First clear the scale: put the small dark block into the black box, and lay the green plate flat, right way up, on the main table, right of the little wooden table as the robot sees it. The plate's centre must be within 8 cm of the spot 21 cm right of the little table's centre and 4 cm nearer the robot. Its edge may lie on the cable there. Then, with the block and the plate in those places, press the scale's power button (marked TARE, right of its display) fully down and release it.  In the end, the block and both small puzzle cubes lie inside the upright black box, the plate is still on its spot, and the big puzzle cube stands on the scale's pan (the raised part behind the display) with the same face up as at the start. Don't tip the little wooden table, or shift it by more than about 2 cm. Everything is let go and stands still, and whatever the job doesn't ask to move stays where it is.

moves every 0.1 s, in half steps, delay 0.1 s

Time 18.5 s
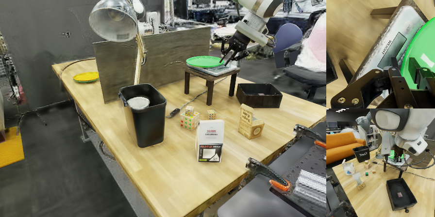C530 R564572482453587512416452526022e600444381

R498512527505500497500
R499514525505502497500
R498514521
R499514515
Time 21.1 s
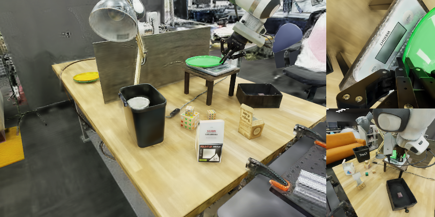C530 R564572486454588515416452524006e599445383

R503482497
R503458497
R534430517
R563406535
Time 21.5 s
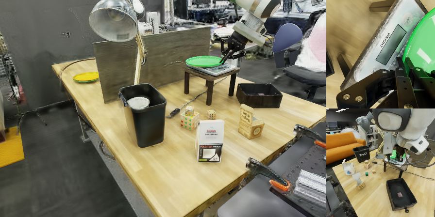C530 R564572485454588513416453525006e599445382

R606416565
R638436587
R655460601
R659478611
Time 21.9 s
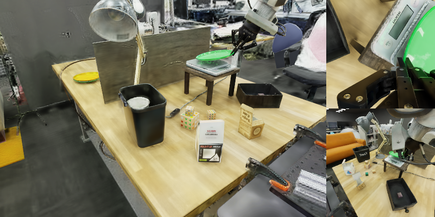C530 R576564489455589512415454526004e603443381

R655490618507496503496
R652496622506496501496
R644518624506494501496
R639536623506494501496
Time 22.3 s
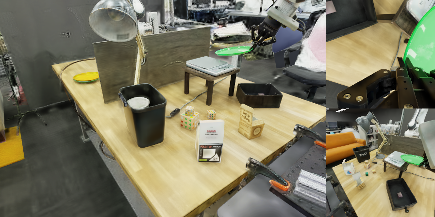C530 R601562501454588513416453528004e610448389

R604584602506494501496
R569626583506494499496
R530658563506494501496
R502670555509496502496
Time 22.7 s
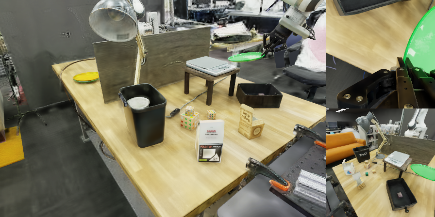C530 R621572510455589512416454528004e617461400

R494660555511498504496
R495644554513500503496
R500606555515500503496
R504574554515500503496
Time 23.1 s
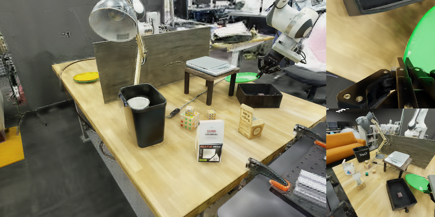C530 R620603510455589508415455527004e618479409

R504544554515502505496
R503528553515502505496
R504526548513502503496
R505532542513502501496
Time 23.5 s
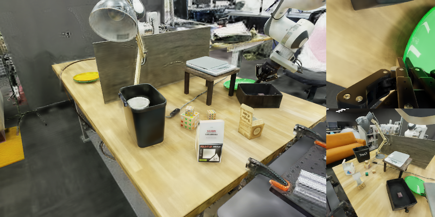C530 R620612512454589509415454526005e619487412

R505526540513502501496
R504518538512504499496
R504512538512504499495
R504506538510504500495
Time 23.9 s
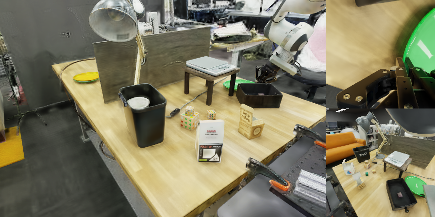C530 R620615512454588509415453526006e620490413

R504506536510504500495
R504506536510504500495
R504506530510504500495
R505504521506502501495
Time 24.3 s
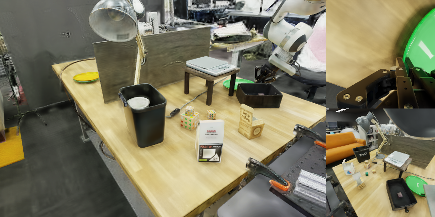C530 R620615515454588512416453525006e620491413

R505500511
R505498505
R502496502
R502496498
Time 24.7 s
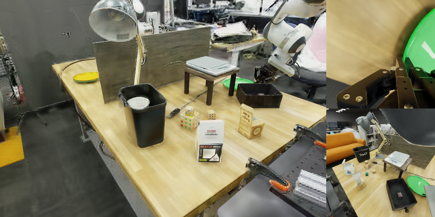C530 R621616517454588514416452525006e621493413

R499496496
R499496496
R499496496
R499496496
R499496496
R499496496
R499496496
R499496496
R499496496500500500514
R499496496500500500513
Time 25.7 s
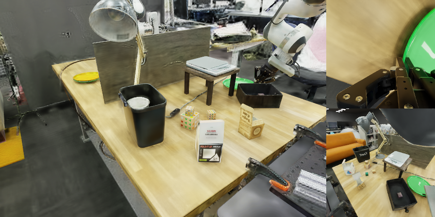C530 R621616517454588514416452525006e621493413

R499496496500500500513
R499498496
R501500494
R501500494
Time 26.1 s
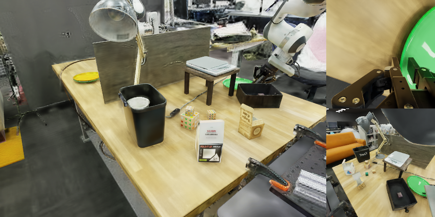C530 R621616518454588514416452525019e621493413

R501500494
R499500496
R499500496
hold
hold
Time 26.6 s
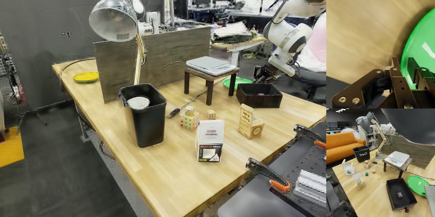C530 R621616517454588514416452525019e621492413

R509478496
R521456493
R522406489501494496500
R517360486501486494500
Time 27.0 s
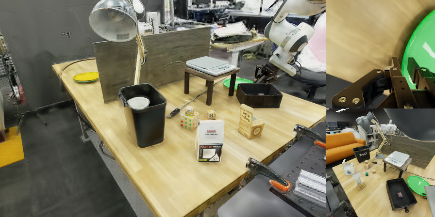C530 R623614516455588514416452525019e621489413

R495322479501474487500
R477302470500464482500
R457300460501452475500
R446306450499444469500
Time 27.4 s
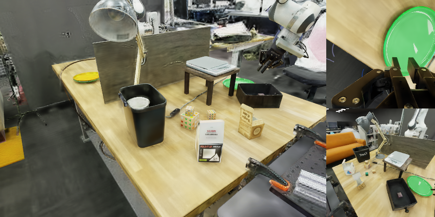C530 R624591517459590512410458513019e618475408

R420336434500436463500
R401362421501430459500
R375408406503430458500
R359444398504432460500
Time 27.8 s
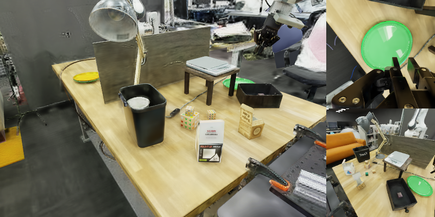C530 R614568511471596505405472487019e610460399

R354476395504438462500
R357492398505444466500
R374496411506456472500
R390492426507466476500
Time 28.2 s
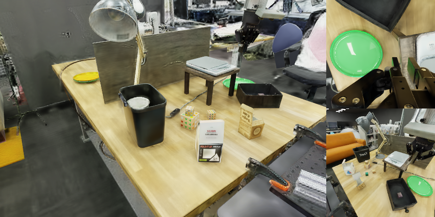C530 R586563494490600498413490451019e598448386

R423486449506480482500
R448482470507488486500
R480482492507496492500
R497482507507500494500
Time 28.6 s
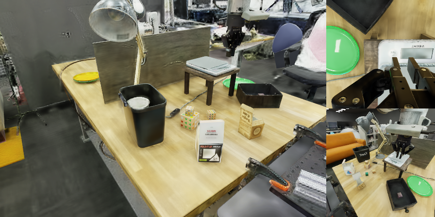C530 R571564483498600498421497439019e593445380

R507482515505504495500
R508482519505504495500
R507482521505504495500
R505482521505504495500
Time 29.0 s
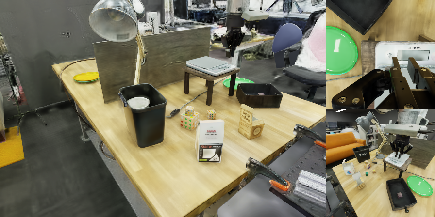C530 R571564482499600498421498439019e593444378

R502484518505504497500
R500488516
R499494513
R498498509
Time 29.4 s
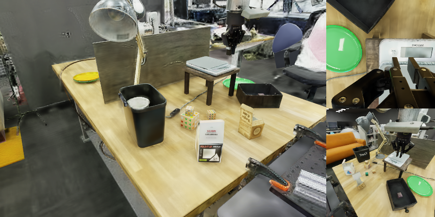C530 R572562484500600501420500440019e593443378

R499502504
R498504502
R500506502
R500506502
R500506502
R500504502
R500504502
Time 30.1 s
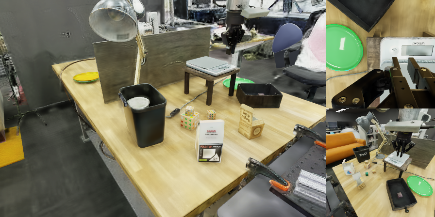C530 R572561484500600501420501440019e593443378

hold
hold
hold
hold
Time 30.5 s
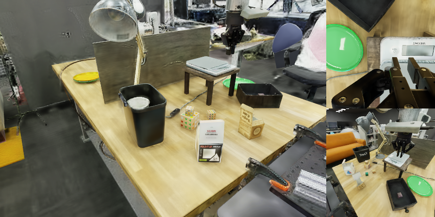C530 R572562485500600501420501440019e593444378

hold
R502518500498500500482
R504538501498500500482
R507558503498498500484
R505570505500498502494
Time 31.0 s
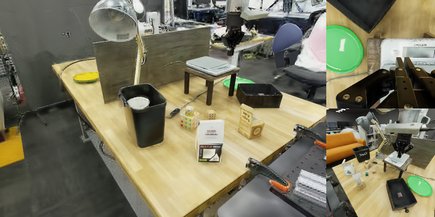C530 R572564484501600500420501440004e592445379

R501568506
R495560503
R492546502501498506500
R490534500501498506500
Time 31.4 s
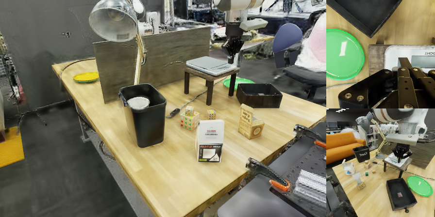C530 R574573485503600500420503440001e591448383

R490526500502498508500
R490522500502498508500
R490516500502498508500
R489514498500498508500
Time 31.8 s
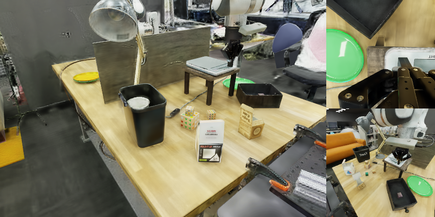C530 R574577485503600500420503440001e590450384

R491514498499498506500
R491514498499498506500
R491514498499498506500
R491514498499498506500
R491514498
R491514496
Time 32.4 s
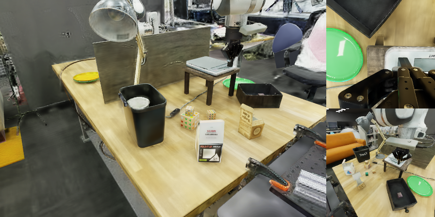C530 R574577485502600500420502440001e590450385

R491514496
R491514496
R491514496
R491514496
R491514496
R491492496500500502540
R491468496500500502540
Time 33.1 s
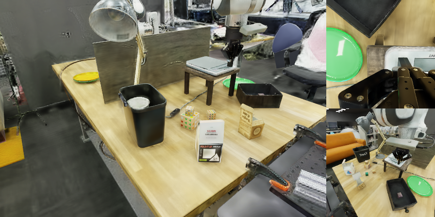C530 R574577486501600500420501440002e590450385

R473438471500506502540
R456410446500510502540
R427416401498526500540
R412434362498538498531
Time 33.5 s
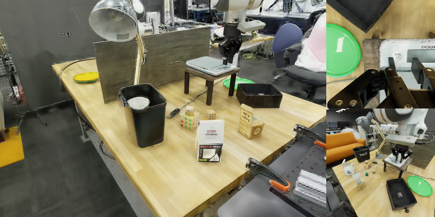C530 R569572485499600502418501442035e590448382

R407460336498552498522
R409478327497558497513
R414488332500566498500
R417492338502570498500
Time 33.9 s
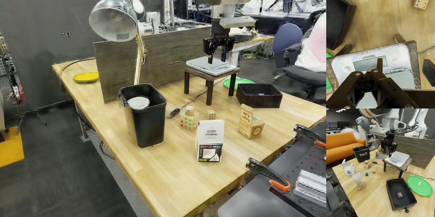C530 R552567466499600500407499463062e589441371

R421506343502572498500
R422516347503574497500
R425536355503570497500
R427552362504566499500
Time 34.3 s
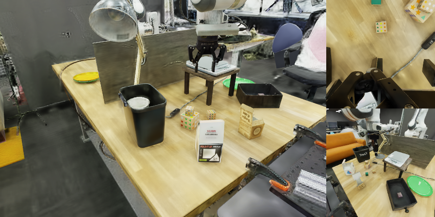C530 R538570447500600499400500494062e587437363

R439558380502554500500
R447562399502544500500
R464552428500532500500
R474540448500524500500
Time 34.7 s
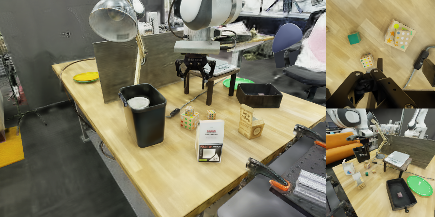C530 R525580427501600500403501523062e582438358

R487520470500516500500
R497506484500512502500
R502496489500508502500
R502492491500506502500
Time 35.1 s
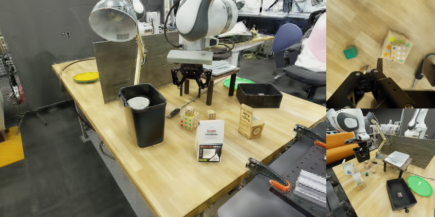C530 R522585423501600500404501529062e578440358

R504492491
R504492491
R504492491
R504492491
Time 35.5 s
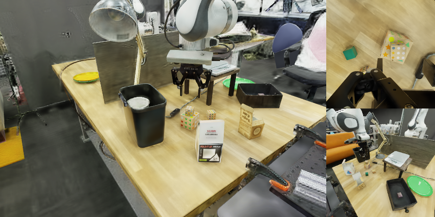C530 R522585423501600500405501531062e578440358

R504490491
R503490493
R503492497
R502496500
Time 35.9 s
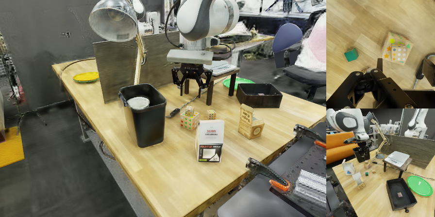C530 R522584422501600500405501532062e579439357

hold
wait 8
R492522508
R485542514
R483568516
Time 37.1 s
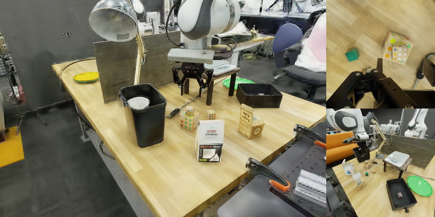C530 R523584422501600500405501532062e578439357

R481590516
R483592516
R487586517
R495568513
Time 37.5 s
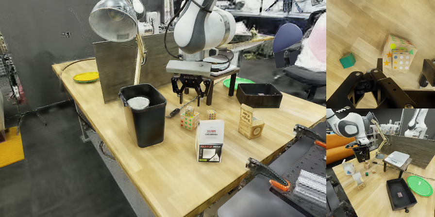C530 R522592422501600500405501532062e573443360

R500554508
R499532506
R495518507
R492508508
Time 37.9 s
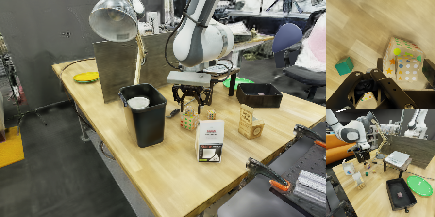C530 R523601422502600501405502532062e568448363

R492504508
R492504508
R492504508
R493504508
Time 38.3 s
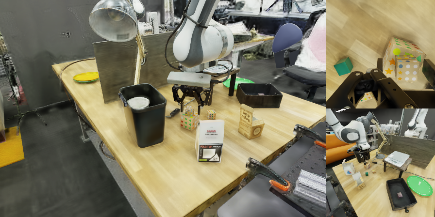C530 R523602422502600501405502532062e568449363

R495506505
R497506503
R498504500
hold
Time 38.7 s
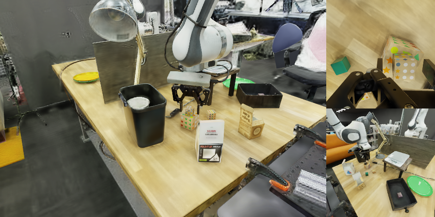C530 R522602423501600500405501532062e568449364

hold
hold
hold
R500498500500500500460
R500498500500500500460
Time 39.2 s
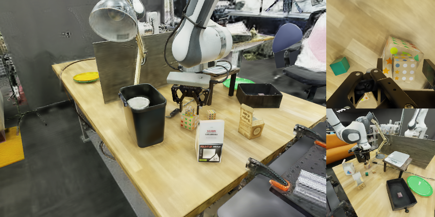C530 R522602423501600500405501531060e568449364

R502498500500500500460
R502498498500500500460
R502498498500500500461
R502498498500500500471
